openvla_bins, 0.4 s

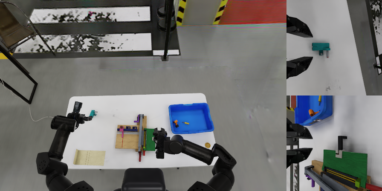R 114 246 1247, 3 -10 99, -100 -1 3, 25. L -438 166 1368, 14 0 99, 97 20 -13, 53. Camera 1339, -2 -49 -87

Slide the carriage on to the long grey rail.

128 128 128 128 128 128 59 131 128 131 128 130 128 131
